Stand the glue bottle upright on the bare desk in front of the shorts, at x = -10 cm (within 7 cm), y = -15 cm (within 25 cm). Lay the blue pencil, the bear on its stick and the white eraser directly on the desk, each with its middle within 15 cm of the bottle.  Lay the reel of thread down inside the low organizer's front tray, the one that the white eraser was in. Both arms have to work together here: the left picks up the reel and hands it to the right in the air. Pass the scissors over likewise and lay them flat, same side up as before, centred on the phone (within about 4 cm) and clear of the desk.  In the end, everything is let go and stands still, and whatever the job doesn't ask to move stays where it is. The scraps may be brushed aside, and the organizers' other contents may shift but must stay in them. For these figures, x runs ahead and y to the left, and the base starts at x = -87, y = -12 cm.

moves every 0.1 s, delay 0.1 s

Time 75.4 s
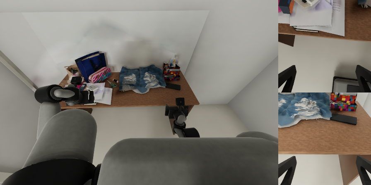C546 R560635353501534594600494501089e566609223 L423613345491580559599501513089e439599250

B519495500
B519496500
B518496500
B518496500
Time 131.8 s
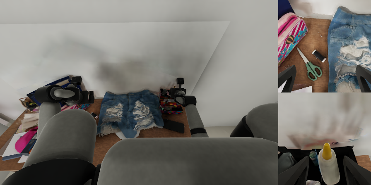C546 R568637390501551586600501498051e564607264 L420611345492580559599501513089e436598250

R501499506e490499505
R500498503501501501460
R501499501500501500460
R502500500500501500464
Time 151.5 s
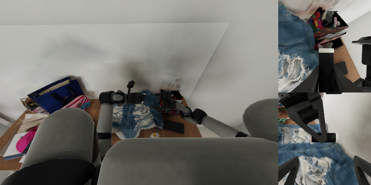C546 R521620350412517544538468587081e607583257 L509624355577549542564436457020e464608258

R497498501 L505500500
R497498502 L505499500501502500490
R497498502 L507500500501502499490e489496502
R497498501 L506500500500502499490e488495503
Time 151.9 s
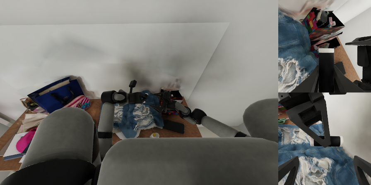C546 R521620351412517544538469587081e607584257 L513623355579546540561435454020e463608258

R498498501 L500502500
R498498501 L498502501
R498498501 L497503500
R498498501 L497503500
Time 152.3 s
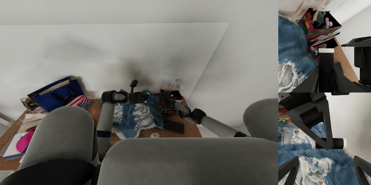C546 R520620351412517544538469587081e607584258 L514622355580545539559435453020e461607259

R499498501 L497503500
L497503500
L498502500
hold
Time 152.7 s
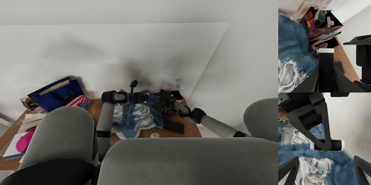C546 R520620351412518544537468587081e606584258 L513623355580546539560435453020e461607259

hold
hold
R493500504
R487501508500499501500
R489498506
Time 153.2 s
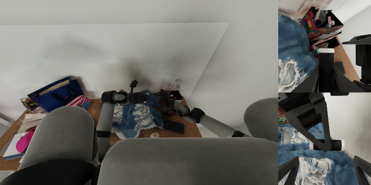C546 R519621352412518544537469588081e605585259 L513624355580546539561435454020e461607259

R491498506
R490500506
R489500505
R491499504
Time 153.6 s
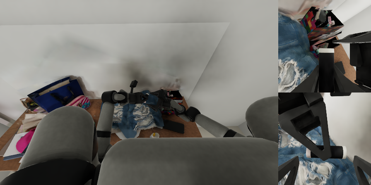C546 R514621354411517543537469588081e602588261 L513624355579546539561435454020e461607259

R493500505
R493500504
R493499503
R494499503
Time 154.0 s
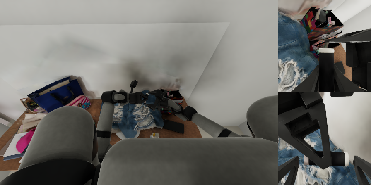C546 R511621356411517543537469588081e599589262 L513624355580546539561435454020e461607259

R496500502
R498499501500500500460
R500499501500500500460
R500499500500500500460
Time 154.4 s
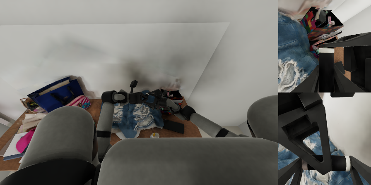C546 R510622356411517543537469588064e598590263 L513624355580546539561435454020e461607259

R500499500500500500460
R500499500500500500460
R500499500500500500460
hold
